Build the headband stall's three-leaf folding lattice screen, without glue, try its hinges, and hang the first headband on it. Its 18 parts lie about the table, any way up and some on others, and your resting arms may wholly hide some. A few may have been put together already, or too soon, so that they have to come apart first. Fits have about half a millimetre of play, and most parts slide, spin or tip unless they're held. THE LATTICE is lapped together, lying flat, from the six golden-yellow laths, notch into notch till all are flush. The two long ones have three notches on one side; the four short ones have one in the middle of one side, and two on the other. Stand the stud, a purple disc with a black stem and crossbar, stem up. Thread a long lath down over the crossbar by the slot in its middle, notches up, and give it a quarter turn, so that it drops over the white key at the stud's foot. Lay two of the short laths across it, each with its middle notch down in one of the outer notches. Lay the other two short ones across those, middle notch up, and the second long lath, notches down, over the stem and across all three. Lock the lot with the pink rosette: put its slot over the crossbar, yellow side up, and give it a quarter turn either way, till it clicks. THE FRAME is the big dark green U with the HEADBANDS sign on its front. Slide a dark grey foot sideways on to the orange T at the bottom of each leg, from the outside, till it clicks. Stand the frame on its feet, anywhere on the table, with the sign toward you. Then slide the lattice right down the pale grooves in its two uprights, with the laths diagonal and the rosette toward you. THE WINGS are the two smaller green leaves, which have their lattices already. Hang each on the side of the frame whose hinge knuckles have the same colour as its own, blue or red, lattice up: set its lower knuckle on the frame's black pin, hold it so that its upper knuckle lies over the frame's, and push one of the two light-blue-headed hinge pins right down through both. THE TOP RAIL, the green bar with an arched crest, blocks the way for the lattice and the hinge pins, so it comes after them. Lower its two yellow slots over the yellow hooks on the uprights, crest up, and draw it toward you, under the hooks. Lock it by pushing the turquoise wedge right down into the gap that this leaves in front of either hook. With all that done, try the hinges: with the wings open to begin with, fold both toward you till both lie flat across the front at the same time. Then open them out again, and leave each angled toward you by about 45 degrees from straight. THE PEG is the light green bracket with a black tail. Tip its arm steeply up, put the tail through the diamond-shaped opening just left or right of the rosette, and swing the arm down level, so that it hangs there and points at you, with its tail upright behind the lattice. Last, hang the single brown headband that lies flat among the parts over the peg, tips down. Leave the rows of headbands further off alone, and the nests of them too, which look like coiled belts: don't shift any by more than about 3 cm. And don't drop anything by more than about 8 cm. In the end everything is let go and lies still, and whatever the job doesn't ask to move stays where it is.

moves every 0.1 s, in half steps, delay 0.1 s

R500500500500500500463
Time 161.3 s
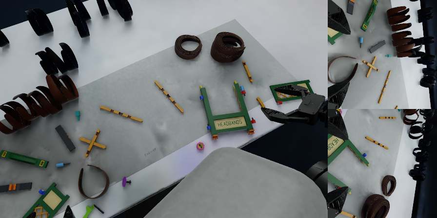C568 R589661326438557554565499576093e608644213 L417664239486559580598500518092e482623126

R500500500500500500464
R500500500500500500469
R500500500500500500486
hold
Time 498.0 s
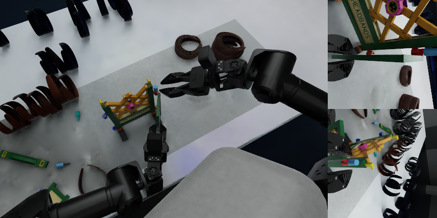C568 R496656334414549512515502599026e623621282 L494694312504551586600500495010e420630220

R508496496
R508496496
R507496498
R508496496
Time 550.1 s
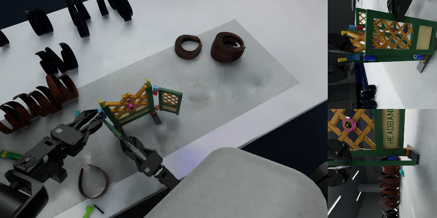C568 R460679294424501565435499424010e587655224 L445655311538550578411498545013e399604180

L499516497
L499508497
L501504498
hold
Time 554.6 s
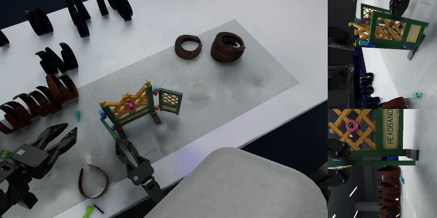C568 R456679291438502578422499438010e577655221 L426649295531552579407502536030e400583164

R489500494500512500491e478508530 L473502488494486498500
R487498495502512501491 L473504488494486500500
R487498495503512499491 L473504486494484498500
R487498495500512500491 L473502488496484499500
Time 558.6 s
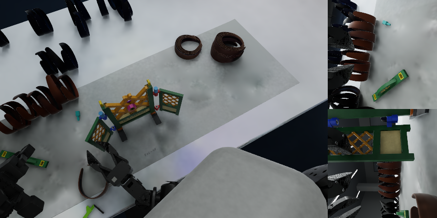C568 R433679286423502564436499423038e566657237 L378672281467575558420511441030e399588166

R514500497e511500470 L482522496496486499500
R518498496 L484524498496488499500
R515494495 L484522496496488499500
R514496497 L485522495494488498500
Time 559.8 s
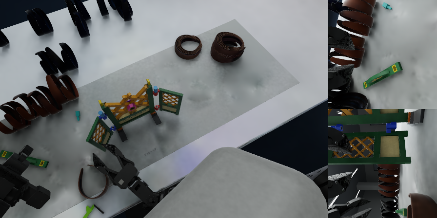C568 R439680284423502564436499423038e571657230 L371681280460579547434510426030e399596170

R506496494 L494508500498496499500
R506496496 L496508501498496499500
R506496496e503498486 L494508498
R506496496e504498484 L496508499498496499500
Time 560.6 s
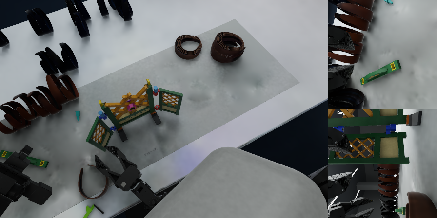C568 R441680282423502564436500423038e573657228 L369683280458580543438509422030e400600172

R506496496 L494508498498496499500
R506498496 L494506498498496499500
R503494497 L496504499
R501494498
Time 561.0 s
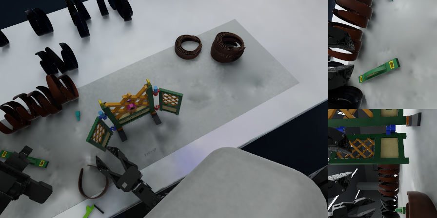C568 R442680281423502564436499423038e574657227 L368685279457581541440508420030e400602173

R501496498
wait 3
L484526496496484499500
L469552493491468495500
L484542498494478494500
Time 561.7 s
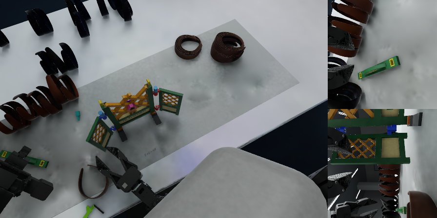C568 R442680281423501564436500423038e574657227 L365688278454582535447507415030e400605175

L485534501495482496500
L478536496494478498500
L484540498495478496500
L492524499496488499500
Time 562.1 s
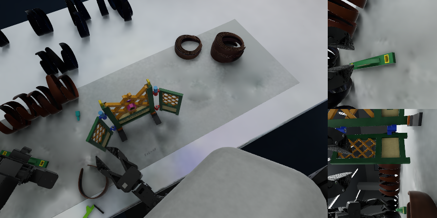C568 R442679281423501564436500423038e574657227 L361696278452585524461504408030e402613181

L491518501498490499500
L488520498496488499500
L490522498496488499500
L492516499498490499500
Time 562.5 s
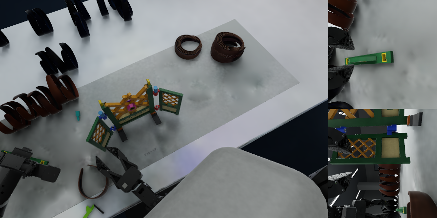C568 R442679281423501564436500423038e574657227 L359700277451586517469502405030e403617185

L494514498498492499500
L494512498498494499500
L496510501498496499500
L494510500498494499500
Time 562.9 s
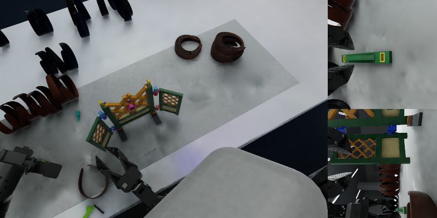C568 R442679281423501564436500423038e574657227 L358703277451586514474501403030e405619188

L494510498498494499500
L496508499
hold
hold
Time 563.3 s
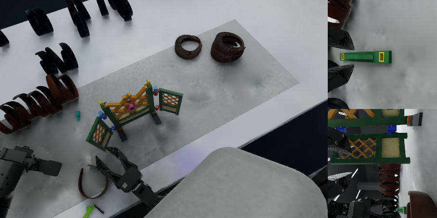C568 R442679281423501564436500423038e574657227 L357705277451587511477500403030e405620189

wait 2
R499494504502498501500e503500503
R498482510510492502500e509502516
R496464516521484501500e520504537
R499446527530478500500e530506558
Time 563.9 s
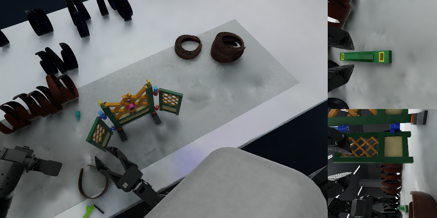C568 R441677281420498560440503420038e576657230 L357705277451587511477500403030e405620189

R499430527539470499500e539502574
R504420523548464498500e546496589
R511416517557458495500e552488602
R518420509564456489500e555476612
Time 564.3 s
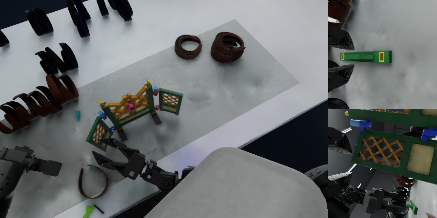C568 R442664283408485536461528412038e585656245 L357705277451587511477500403030e405620189

R530428505568454482500e561462618
R544440497572452477500e565448620
R559458500577454471500e566432616
R574480508579458463500e567418608
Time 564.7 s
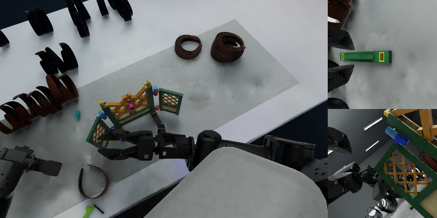C568 R449652281400492494498571430038e597648268 L357705277451587511477500403030e405620189

R588494521581462459500e567404597
R601506537581468453500e566394582
R613512558581476448500e566388564
R620510574578482450500e563386549
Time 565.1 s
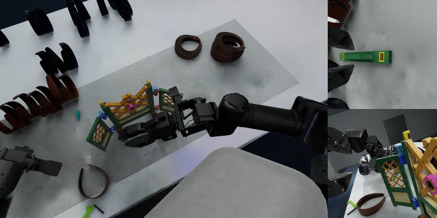C568 R469655286410535475540590484038e611629286 L357705277451587511477500403030e405620189

R627504589574488448500e559386532
R628492598569494451500e554394515
R625478601566498454500e548402503
R614470595557502459500e543414492
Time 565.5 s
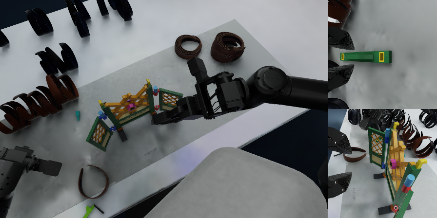C568 R496657303433574497570565530038e623607291 L357705277451587511477500403030e405620189

R600464581548506467500e535428487
R584464567540506472500e529444485
R561468548528504481500e519460488
R536478530517504489500e512476491
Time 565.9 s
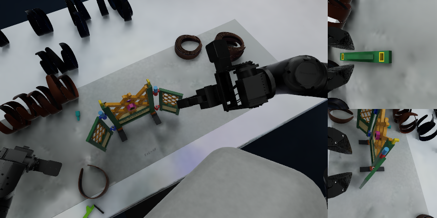C568 R516651318453585525583534543038e630593289 L357705277451587511477500403030e405620189

R514488514508502496500e503490497
R501494504
hold
hold
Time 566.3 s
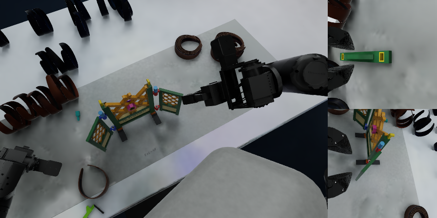C568 R519649321456585530585529544038e631591288 L357705277451587511477500403030e405620190

hold
L495512502
L488524504
L487528502
L487522502
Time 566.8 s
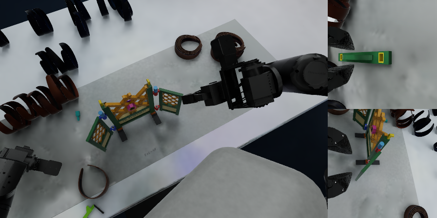C568 R519649321455584530585529544038e631591288 L356708277451586512477500403030e406621191

L490518503
L496510501
L498510499
L496510501
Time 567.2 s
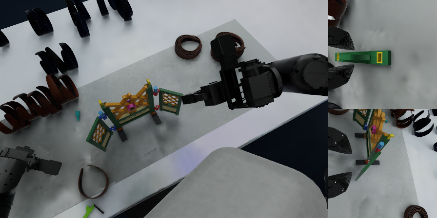C568 R519649321455584530585529544038e631591288 L354711278451586511478500403030e407622193

L496510501
L496510501
L496510501
L496510501
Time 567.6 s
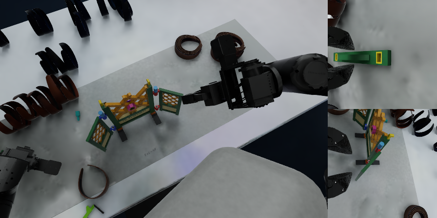C568 R519649321455584530585529544038e631591288 L353713278451586511478500403030e407623194

L497506501
L500502500500498500470
L500500500500500500470
L500500500500500500479
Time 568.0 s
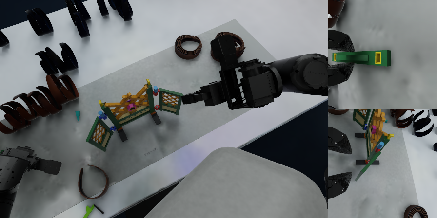C568 R519649321455584530585529544038e631591288 L352714278451586511478500402016e407623195

L501500498500500500489
L501500498500500500489
L500500500500500500489
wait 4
L515466501500504500490
L531430503500508500490
L533418508502522501490
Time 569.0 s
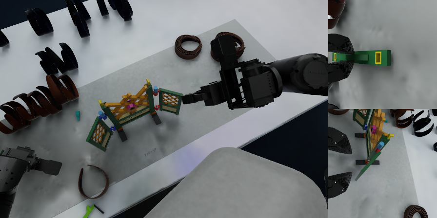C568 R519649321456584530585529544038e631591288 L355710278451587511476500403012e406622193

L531428507502534501490
L529434502500538500490
L530434505500540500490
L531432507501538503490
